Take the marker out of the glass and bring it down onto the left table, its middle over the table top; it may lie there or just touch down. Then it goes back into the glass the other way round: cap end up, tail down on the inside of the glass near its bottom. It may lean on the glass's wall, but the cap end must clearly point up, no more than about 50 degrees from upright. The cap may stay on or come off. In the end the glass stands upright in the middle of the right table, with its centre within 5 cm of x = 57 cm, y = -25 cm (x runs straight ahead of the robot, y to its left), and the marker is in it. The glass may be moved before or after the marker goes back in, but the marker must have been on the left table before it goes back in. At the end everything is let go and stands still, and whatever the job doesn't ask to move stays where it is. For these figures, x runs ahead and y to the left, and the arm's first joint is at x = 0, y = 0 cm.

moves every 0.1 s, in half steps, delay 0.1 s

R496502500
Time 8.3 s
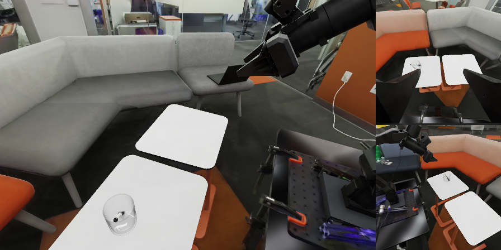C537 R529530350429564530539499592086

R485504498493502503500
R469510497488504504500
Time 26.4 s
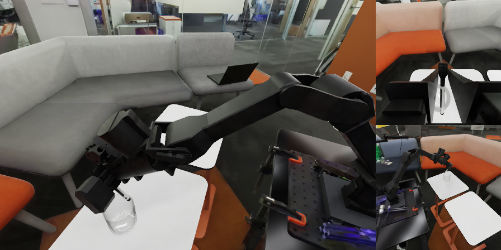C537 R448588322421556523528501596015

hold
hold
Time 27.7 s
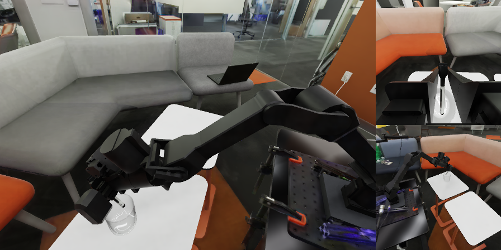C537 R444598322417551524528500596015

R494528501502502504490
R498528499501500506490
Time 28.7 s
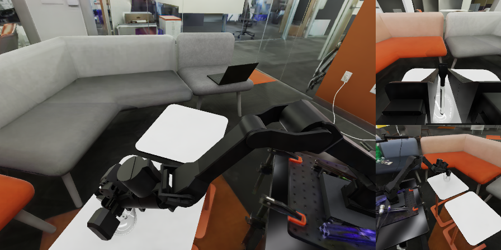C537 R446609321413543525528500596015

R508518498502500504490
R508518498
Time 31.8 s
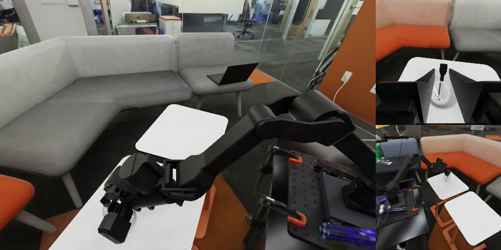C537 R452612317421559517517496598028

R501508472496488472500
R504504474496488472500
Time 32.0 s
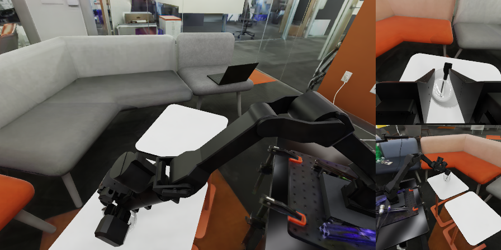C537 R452612315426567513513495599028

R509500475496488472500
R513498475495488474500
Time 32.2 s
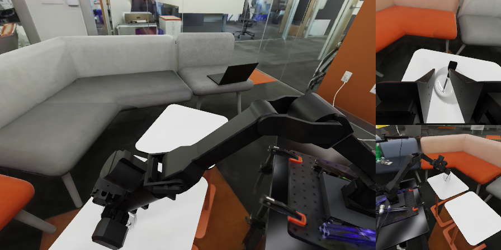C537 R452612312433574509508496600028

R515496479496490476500
R515496483497494482500
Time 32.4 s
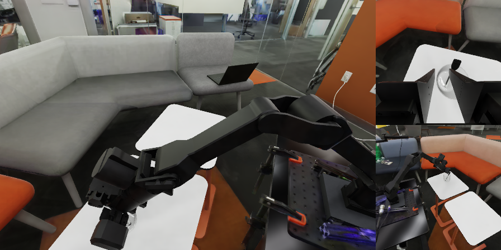C537 R454612310439579505504497600028

R509498489497496489500
R505502496
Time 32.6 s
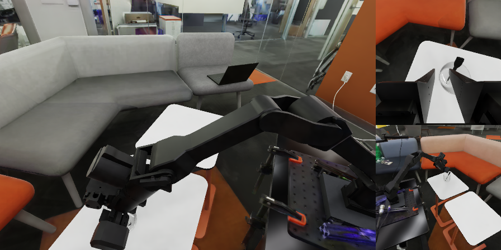C537 R455611309442582504503497600028

hold
hold
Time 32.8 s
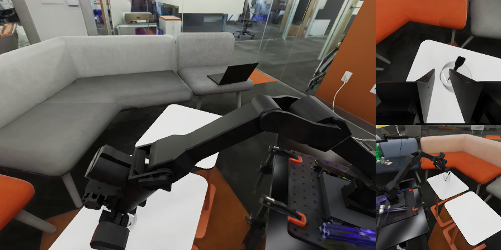C537 R455611308443582503502498600028

R501504498
R500502500
hold
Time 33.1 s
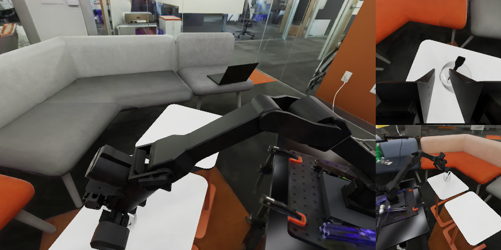C537 R455611308443582503502498600028

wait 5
R502512501
R500522500
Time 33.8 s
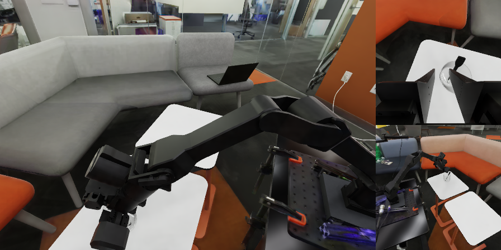C537 R455612308443582503502498600028

R501530498
R500530500
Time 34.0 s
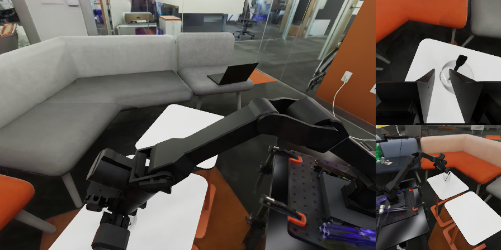C537 R455615308443582503502498600028

R500530500
R501526498
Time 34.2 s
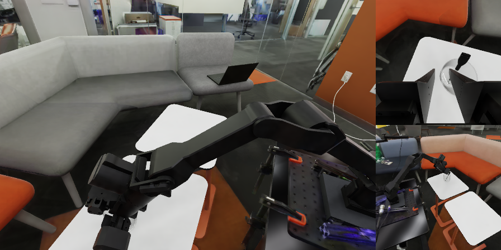C537 R455618308443582503502498600028

R503518499
R501516498
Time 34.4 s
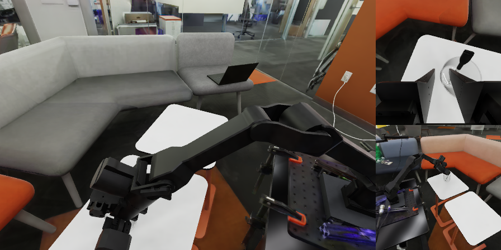C537 R455620308443582503502498600028

R500516500
R498514499
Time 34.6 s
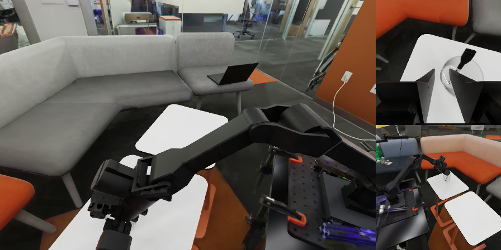C537 R455621308443582503502498600028

R502514501
R500506500500500500471
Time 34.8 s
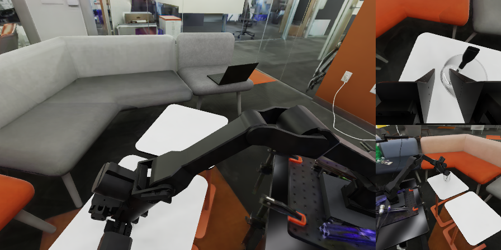C537 R455622308443582503502498600028

R500504500501500498471
R500502500501500498485
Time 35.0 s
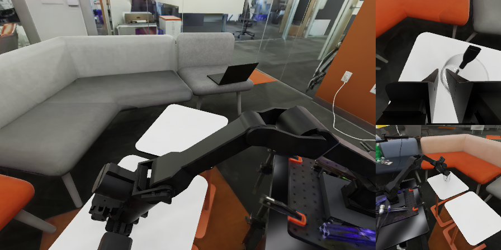C537 R455622308443582503502498600004

hold
hold
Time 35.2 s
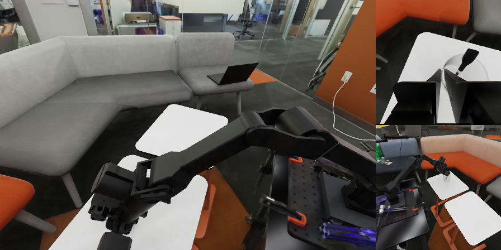C537 R455622308443582503502498600004

hold
R501490498
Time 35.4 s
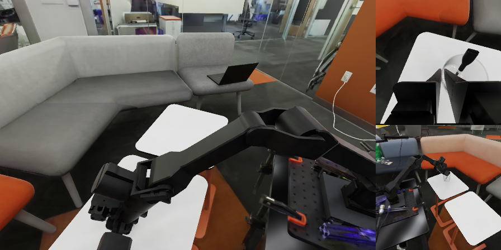C537 R455622308443582503502498600004

R502480501
R501472498
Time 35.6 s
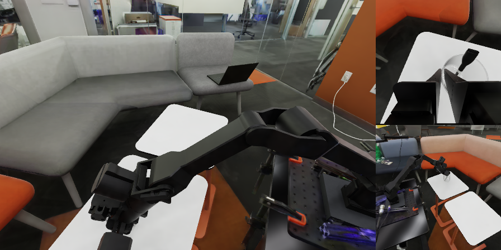C537 R456622308444583503502498600004

R498468499
R498470499
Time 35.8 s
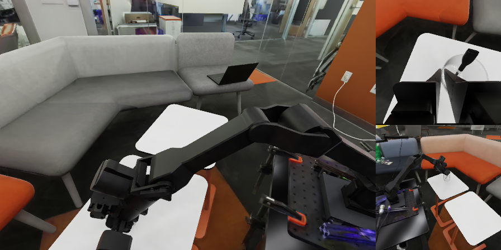C537 R456619308444583503502498600004

R498468499
R498478499
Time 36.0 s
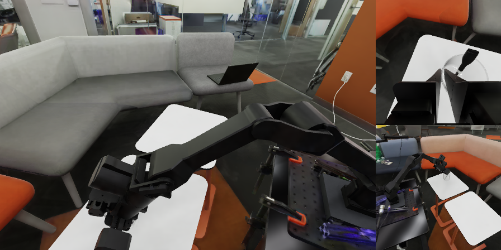C537 R456616308444583503502498600004

R498490499
hold
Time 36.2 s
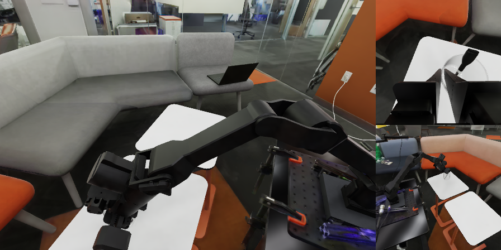C537 R456615308444583503502498600004

R499496502
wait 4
R497496501
hold
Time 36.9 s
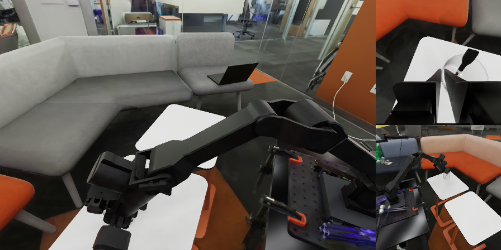C537 R455615308444583503502498600004

hold
hold
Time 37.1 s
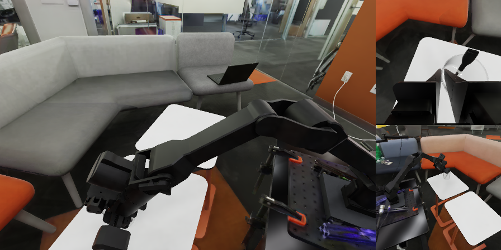C537 R455615308443582503502498600004

hold
R499502516500502500496
R499502566500512500496
R500506632500524500496
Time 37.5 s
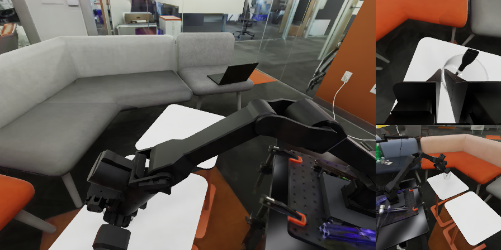C537 R455615312444582504504498600004

R509508694500536500496
R528510736500544500496
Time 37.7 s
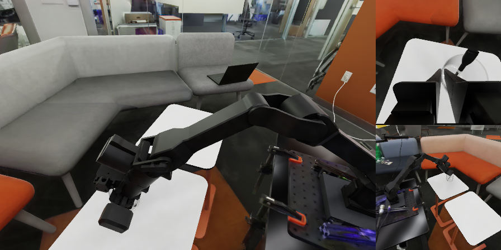C537 R456615331445582511516498599004

R553508764500548500496
R580508776500552500496
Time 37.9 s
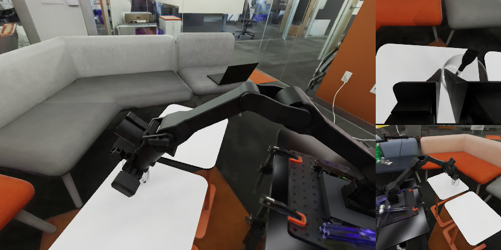C537 R461616357447582520533498594004

R605508770500552500496
R623510749499550502496
